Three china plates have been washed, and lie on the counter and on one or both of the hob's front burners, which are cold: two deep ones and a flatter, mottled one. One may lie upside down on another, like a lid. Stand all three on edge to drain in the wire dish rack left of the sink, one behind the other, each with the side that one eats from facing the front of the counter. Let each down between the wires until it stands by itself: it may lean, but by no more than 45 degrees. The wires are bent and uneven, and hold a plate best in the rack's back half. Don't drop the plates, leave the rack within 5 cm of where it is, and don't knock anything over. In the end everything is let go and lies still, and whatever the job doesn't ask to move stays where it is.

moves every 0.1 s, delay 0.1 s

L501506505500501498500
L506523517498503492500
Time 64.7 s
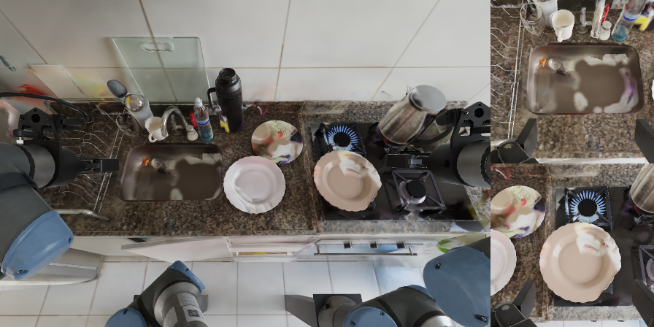C563 R591625316500586550600501499088 L409630316501588548600499499087

L515549534496506484500
L528574547494508475500
L543593550492509469500
L558605544489508465500
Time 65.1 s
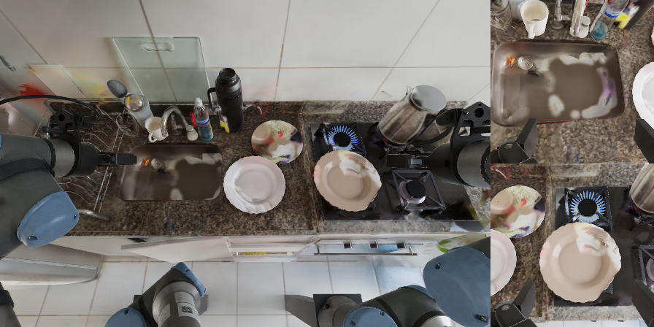C563 R591625316500586550600501499088 L416649329524587542597477492087

L572611532486507464500
L581608517484506464500
L585599502483504465500
L582585489483502468500
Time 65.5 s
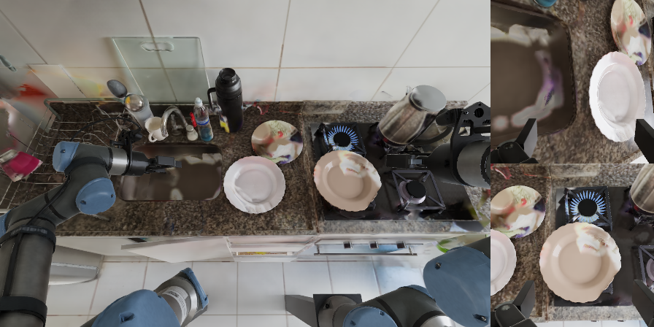C563 R591625316500586550600501499088 L441688340564573525576436492087

L571568481484500474500
L555550479487500481500
L535530485492500488500
L516513493496500494500
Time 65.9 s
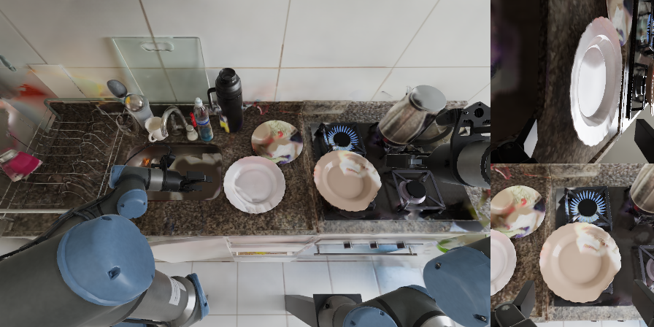C563 R591625316500586550600501499088 L465711334584553513552415505087

L504503498
hold
hold
hold
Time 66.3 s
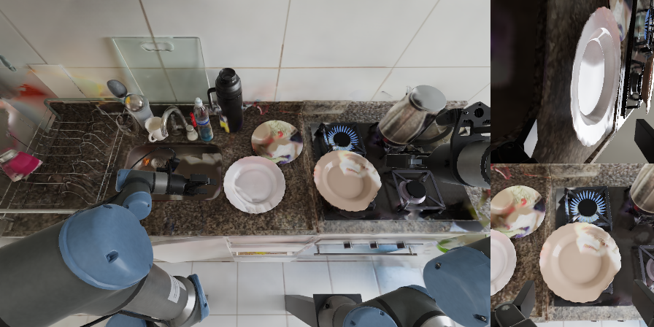C563 R591625316500586550600501499088 L468713333586550512549413507087

L501502501500500500460
L503505502500500500460
L505509503500500500460
L507511503500500500460
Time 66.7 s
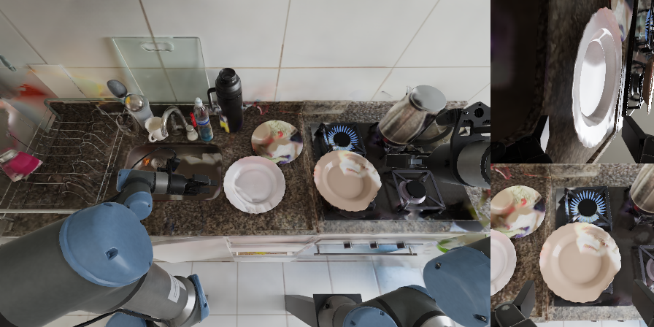C563 R591625316500586550600501499088 L468714333586550512550413507060

L508513503500500500473
L509513503500500500482
L510513503
L510512503
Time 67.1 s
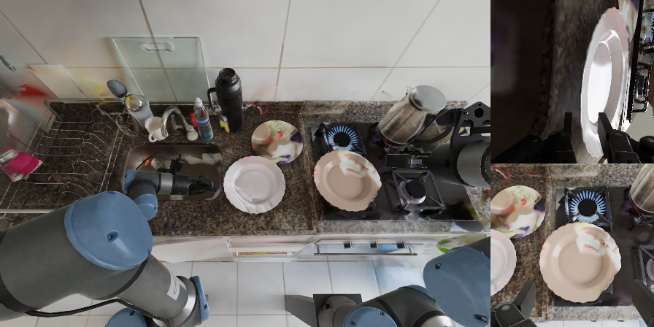C563 R591625316500586550600501499088 L471719335586550512550414507025

L512509503
L514506502
L516504502
L516504501
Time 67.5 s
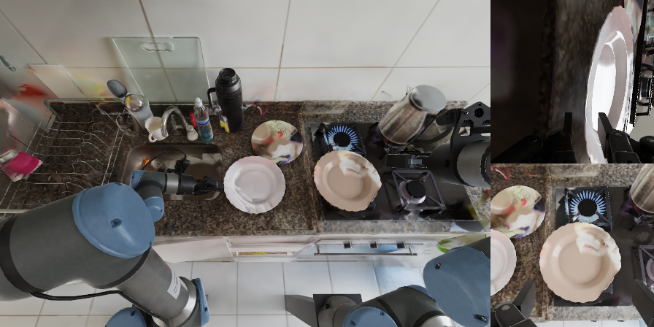C563 R591625316500586550600501499088 L475722336586550512550414507025

L515503501
L515503501
L513502501
L511502501
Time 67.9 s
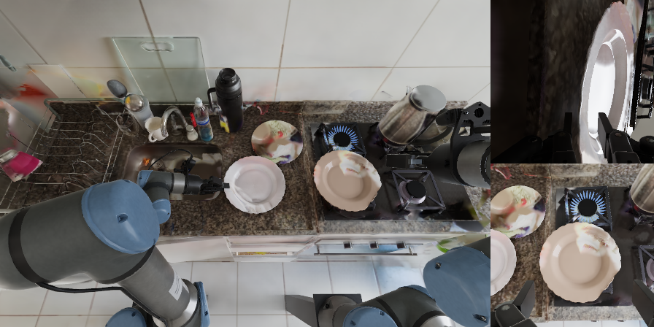C563 R591625316500586550600501499088 L481723337586550512550414507025

L508501501
L506502501
L503501500500500500474
L501500500500500500474
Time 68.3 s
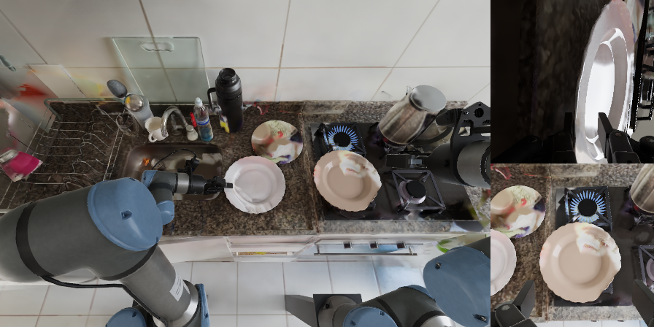C563 R591625316500586550600501499088 L483723337586550512550414507024

L501499500500500500476
L500500500500500500488
L500500500500500500488
L500500500500500500488
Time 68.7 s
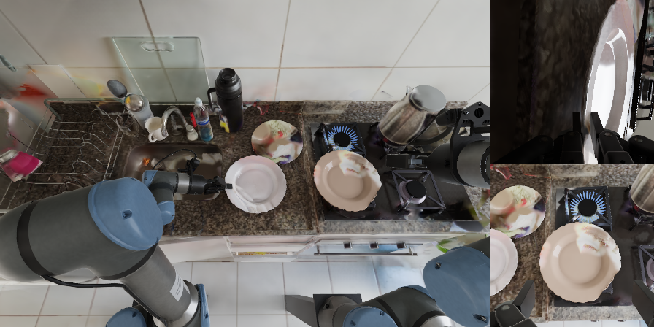C563 R591625316500586550600501499088 L484723337586550512550414507011

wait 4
L499494500
L498488500
L497483500
L497483500
L497483500
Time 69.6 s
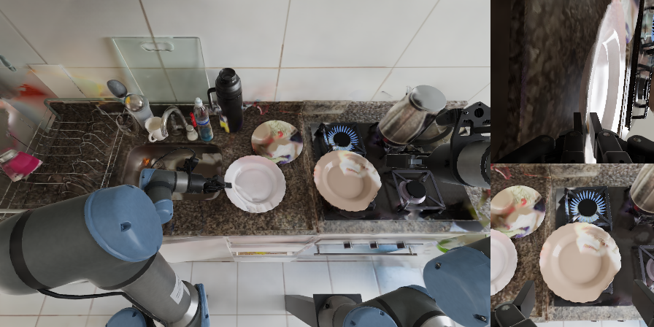C563 R591625316500586550600501499088 L483719337586550512550413507009

L497484501501500500491
L496484501501500500492
L497486501500500500493
L497485500
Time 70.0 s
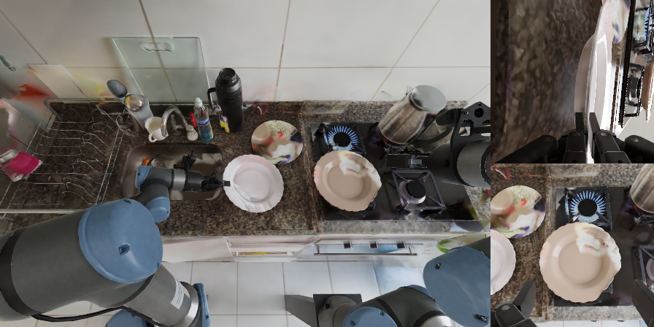C563 R591625316500586550600501499088 L482714336586550512550413507006

L497485500
L497483500
L497482501
L497482501
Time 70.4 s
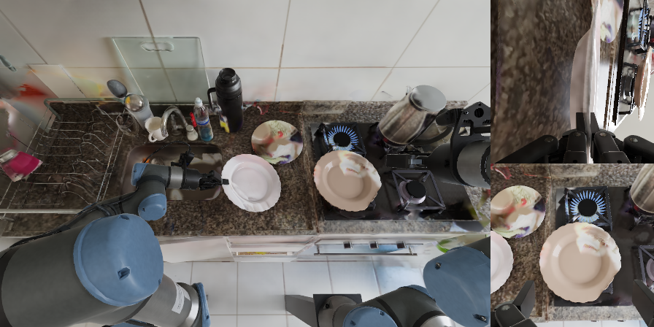C563 R591625316500586550600501499088 L481708336586550511550414508005

L497482501
L497483501
L497485501
L498491501
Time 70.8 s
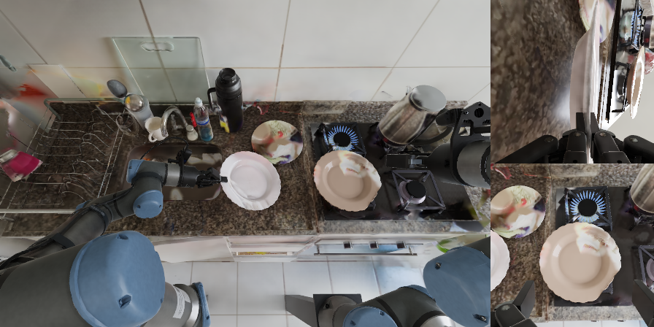C563 R591625316500586550600501499088 L480702336586550511550414508005

L499496501
hold
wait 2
L495497503502500501495
L482493509505502506495
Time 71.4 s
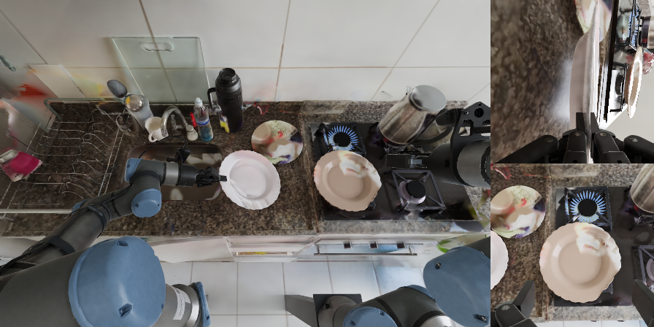C563 R591625316500586550600501499088 L480701336586550512550414507005

L462485516509506512495
L442475519512510518495
L426463516513513521495
L416451507513515524495
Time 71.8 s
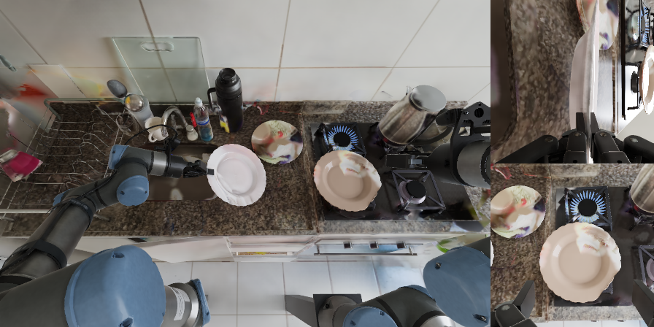C563 R591625316500586550600501499088 L465695341578562511563423493005

L410440496512518526495
L410432482511520526495
L416428470508520524495
L427429461505519521495
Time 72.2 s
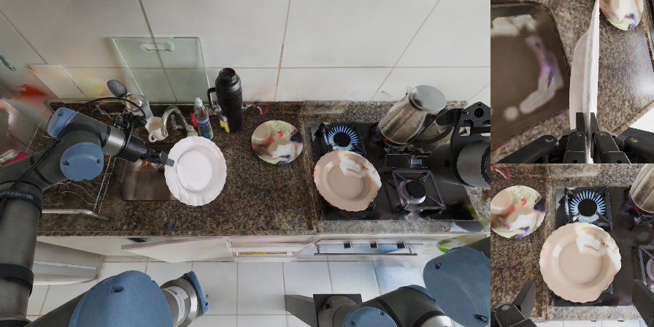C563 R591625316500586550600501499088 L433673338556582506579448467005

L441435458502517518495
L457448462500514514495
L474467474500509508495
L489486488500504504495
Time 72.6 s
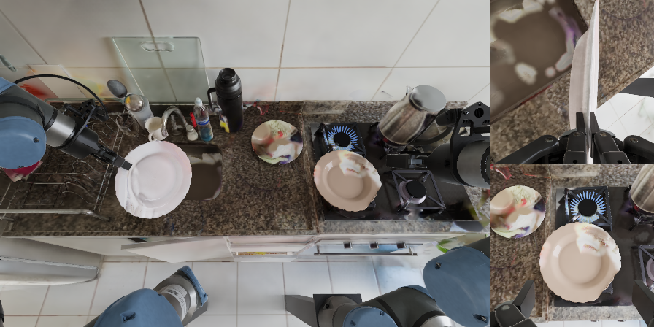C563 R591625316500586550600501499088 L413651324538592499580466450005

L498497497
hold
hold
hold
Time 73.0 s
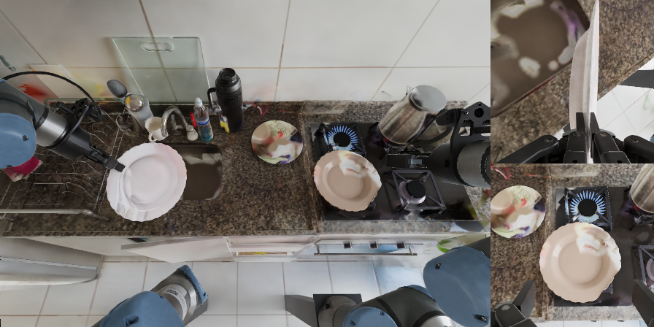C563 R591625316500586550600501499088 L411649322536593498579468448005

L496499503500501501495
L485495514503505503495
L468489529506512506495
L452483545510518510495
L439480558511523513495
L430478568512527516495
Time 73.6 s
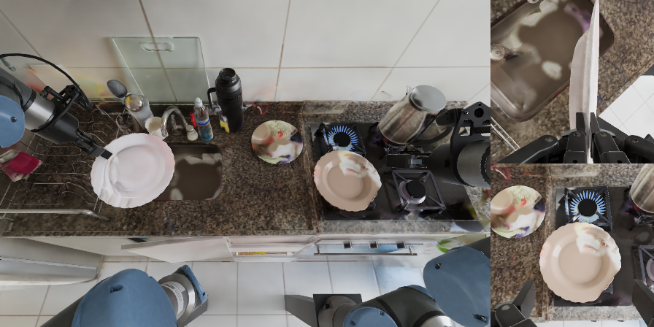C563 R591625316500586550600501499088 L402645331530596500574477437005

L423478575511530518495
L420478578511531520495
L420481579509530520495
L424483576508529520495
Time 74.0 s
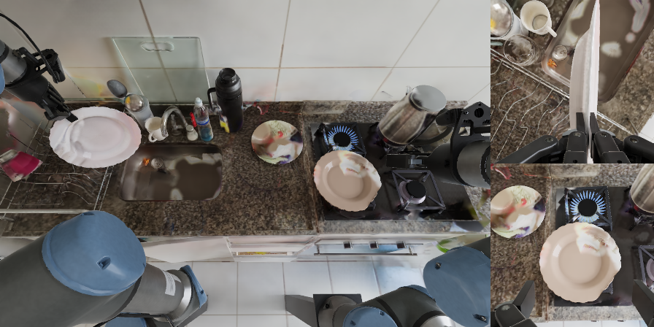C563 R591625316500586550600501499088 L371636360506599508545505411005

L429486571506527520495
L439489562504524518495
L449492552502520516495
L463494539501515512495
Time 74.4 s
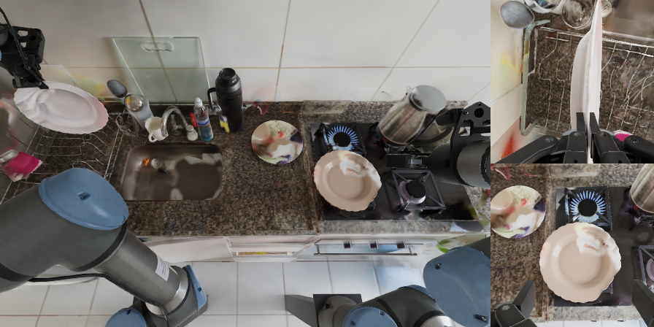C563 R591625316500586550600501499088 L346631384486598516511518402005

L477497524501509508495
L490499510501504504495
L497500503
hold
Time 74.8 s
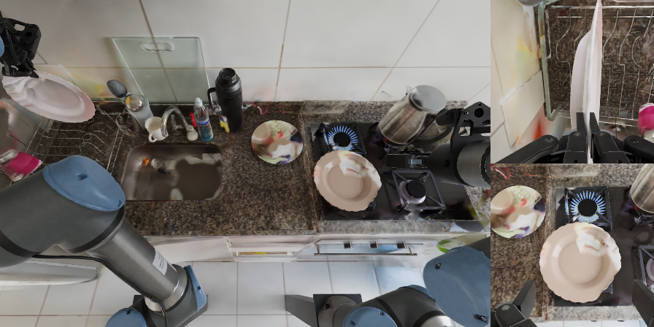C563 R591625316500586550600501499088 L338630392479596519498519402005

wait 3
L500502501
L500505501500501501495
L499511502500501503495
L499514503500502504495
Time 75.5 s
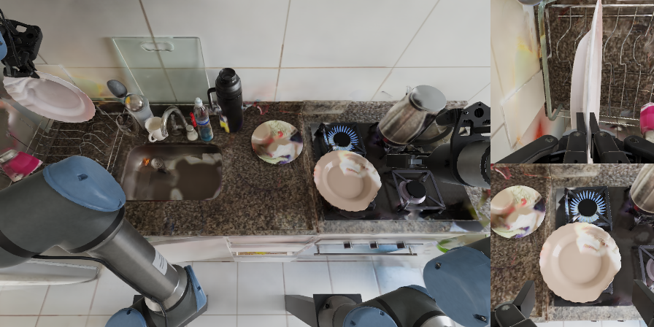C563 R591625316500586550600501499088 L338631393479596520498520402005

L499516503501502504495
L500515503501502503495
L500516502
L500515502499501501495
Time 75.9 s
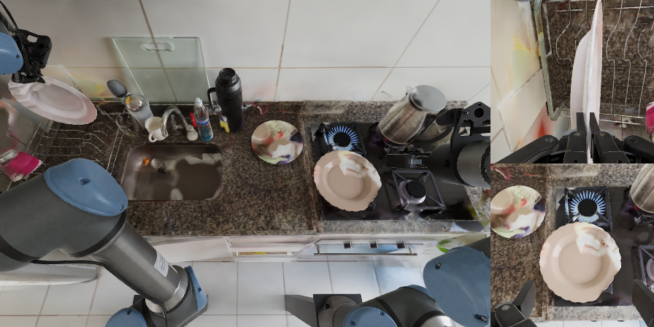C563 R591625316500586550600501499088 L337637394475594521494520402005

L500516502
L500516502
L500519503499500500495
L500519502
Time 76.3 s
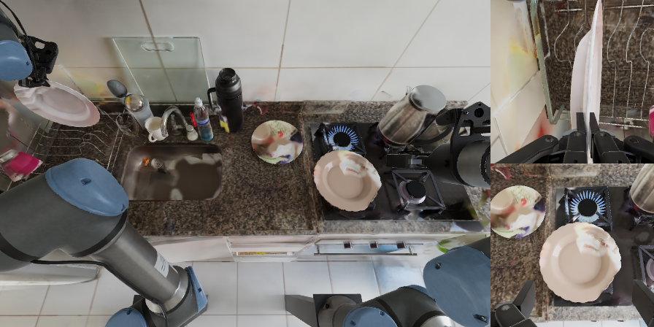C563 R591625316500586550600501499088 L337642395474594520493519402005

L500519502498500500495
L500519502
L500518503
L500519503498499500495
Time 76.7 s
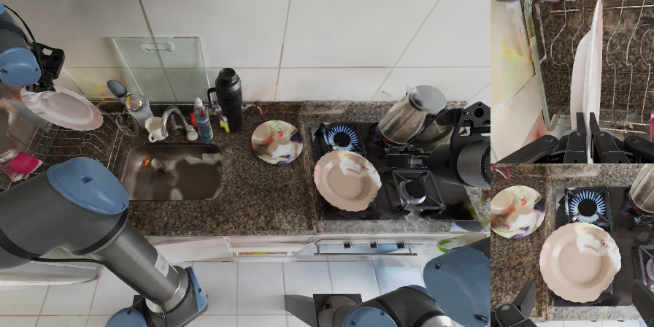C563 R591625316500586550600501499088 L337647395474595519493518402005

L500519503497499500495
L500519503496500500495
L500517503496500500495
L500517503496500500495
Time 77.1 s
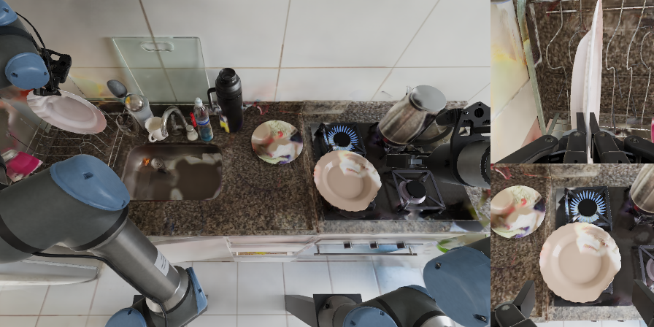C563 R591625316500586550600501499088 L337654396474595516493514401005

L500517504496500500495
L500517504496500499495
L500517504495500500495
L500517503495500500495
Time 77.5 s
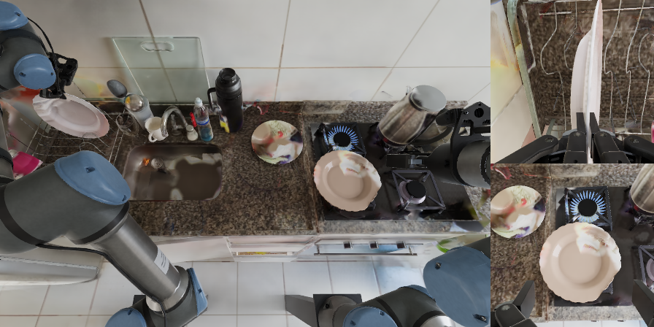C563 R591625316500586550600501499088 L337660398474596511493509401005

L500518503495500500495
L500518504496500500495
L500516504495500500495
L500515504495500500495
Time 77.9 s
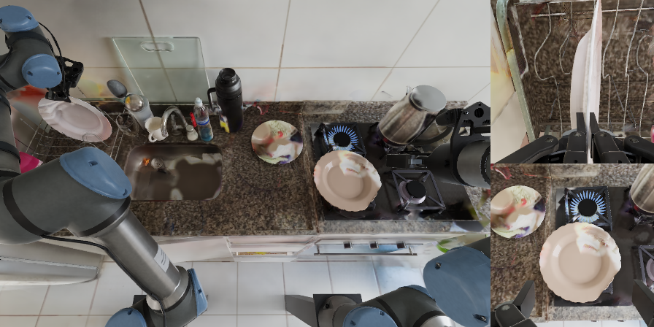C563 R591625316500586550600501499088 L337665399474596505493504400005

L499511505495499500495
L500510505496499500495
L500507506497500500495
L500508505497500500495
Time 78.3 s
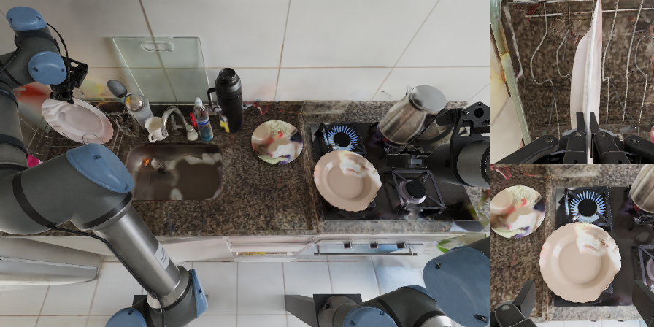C563 R591625316500586550600501499088 L337669401474596500494498400005

L500508505496500500495
L500508505496500500495
L500506504496500500495
L500505503
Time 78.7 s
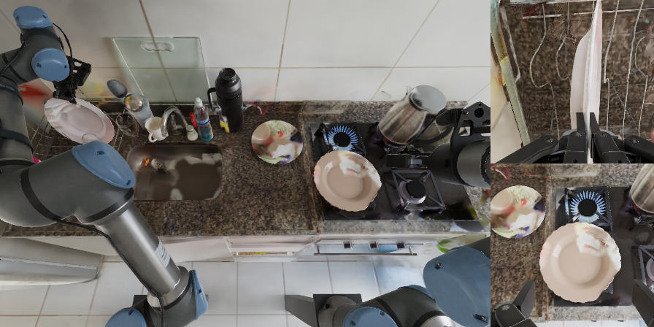C563 R591625316500586550600501499088 L337671402474596496493494400005

L500503502498500500540
L500503501499500500540
L500502500500500500540
L500503499500500499536
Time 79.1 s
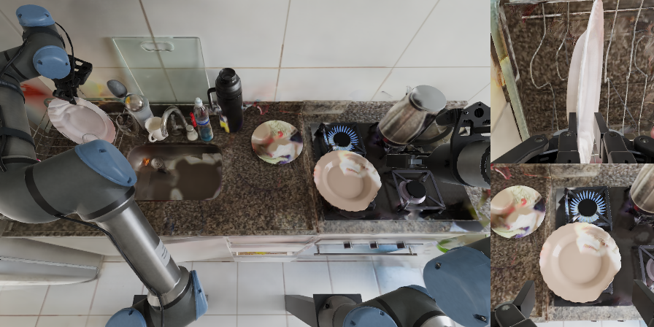C563 R591625316500586550600501499088 L337671403473596494493492401024

L500503499500500499523
L499501499500500500510
L500503500
L500502500
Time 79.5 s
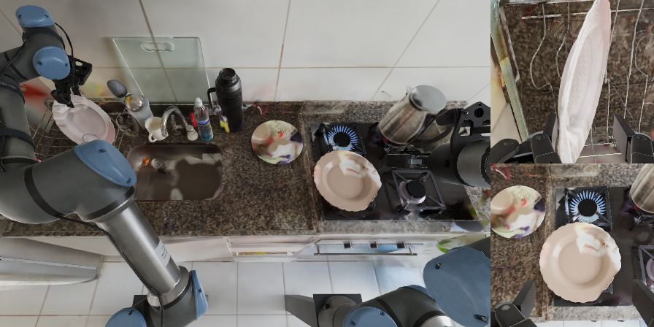C563 R591625316500586550600501499088 L337672403474596494493492401054

hold
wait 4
L500498502
L500497503
L500493506
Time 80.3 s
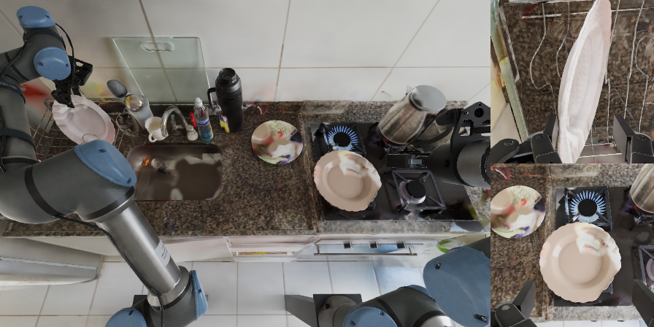C563 R591625316500586550600501499088 L337671403474596495493493400054

L501493508
L501490507
L501489504
L501488500
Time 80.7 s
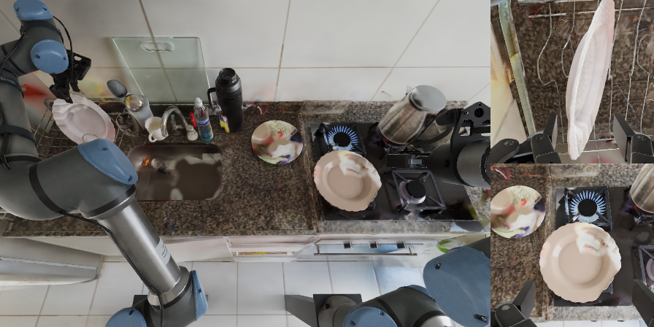C563 R591625316500586550600501499088 L337668406474596495493493400054

L502488500
L502488499
L502486499
L501487498
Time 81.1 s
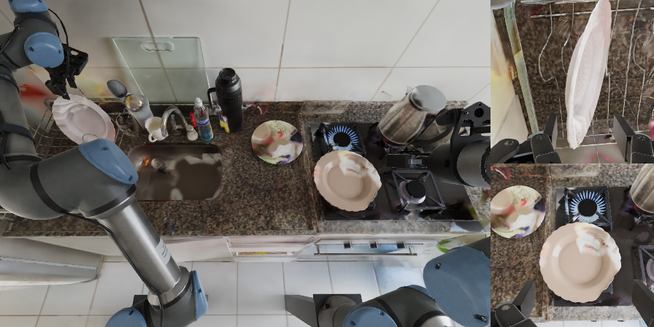C563 R591625316500586550600501499088 L338663405474596495493493400054

L501487498
L501489499
L501493499
L501498500
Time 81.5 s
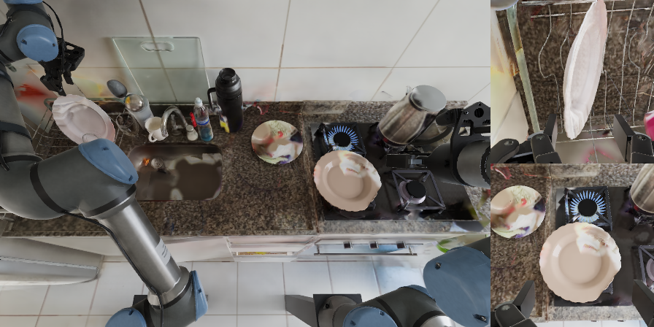C563 R591625316500586550600501499088 L338658405474596495493493400054

hold
hold
hold
hold
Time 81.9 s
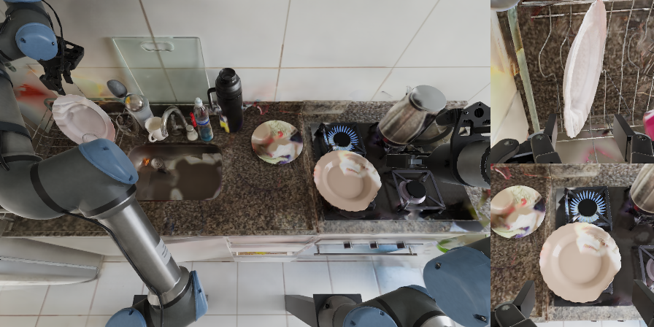C563 R591625316500586550600501499088 L339657405474596495493493400054

hold
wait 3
L500500500500499499500
L503499499502497499500
L507498498504494498500
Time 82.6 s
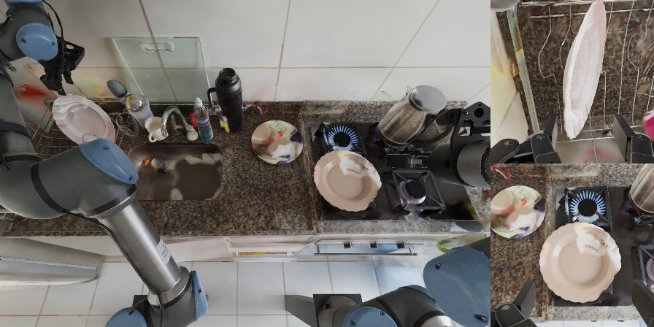C563 R591625316500586550600501499088 L339658405474596495494493400054

L511496495506491497500
L515493493508487496500
L519493490511484495500
L523493488512482494500
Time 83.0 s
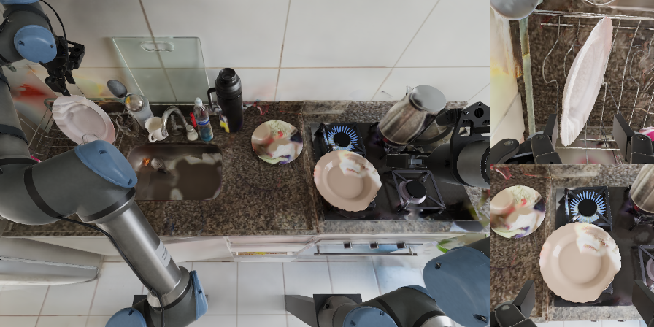C563 R591625316500586550600501499088 L343657403478598499506501400054

L527493485513480493500
L531494483514478491500
L535495479515476490500
L539496476515475488500
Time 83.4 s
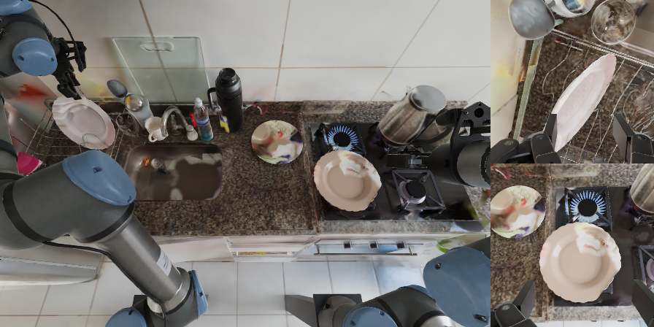C563 R591625316500586550600501499088 L354655398486598511532515407054

L543497472514474487500
L547499469514474485500
L550502466514474484500
L552503463514474483500
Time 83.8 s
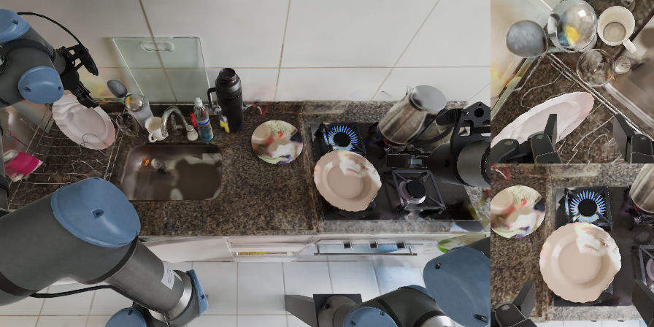C563 R591625316500586550600501499088 L370655388497597526563522426054

L555507460512474481500
L556508458511475480500
L557511457510476479500
L557513456510477479500
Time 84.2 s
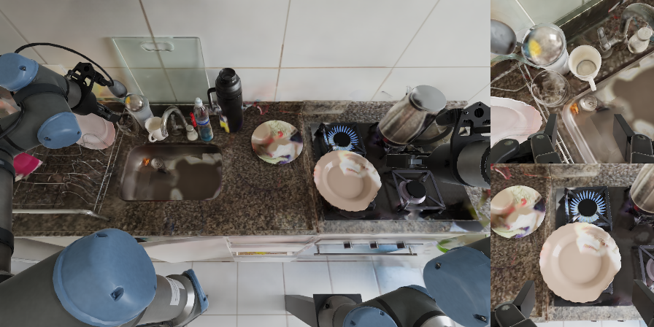C563 R591625316500586550600501499088 L390658374508591541588513454054

L557515456509478479500
L556517456508480479500
L553518456506482479500
L550519458505484480500
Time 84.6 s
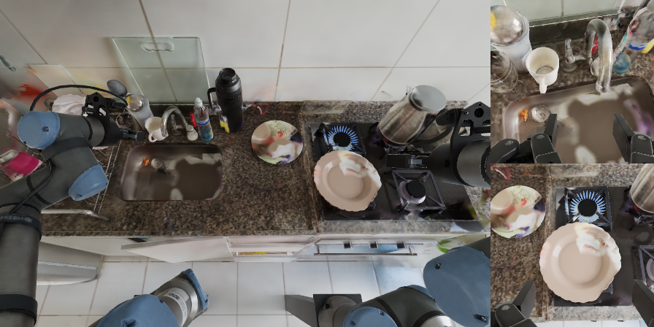C563 R591625316500586550600501499088 L411664359518582555598492480054

L547518461505486482500
L543518465504488483500
L538516468503490485500
L532514473502492487500
